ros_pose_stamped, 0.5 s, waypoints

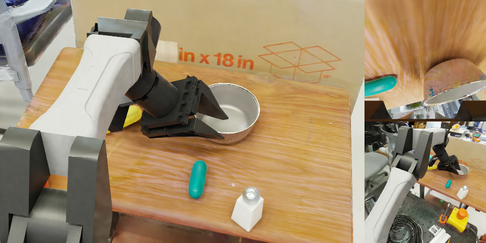R 547 -80 73, 22 -56 -80, 97 5 23, 34. Camera 80 -147 639, 62 17 -77, 27 -96 0
pose: {position: {x: 0.5474, y: -0.0796, z: 0.0730}, orientation: {x: 0.679, y: 0.661, z: -0.125, w: 0.294}}
gripper: {position: 0.0342}

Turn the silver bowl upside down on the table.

pose: {position: {x: 0.5563, y: -0.0860, z: 0.0480}, orientation: {x: 0.680, y: 0.660, z: -0.119, w: 0.295}}
gripper: {position: 0.0336}
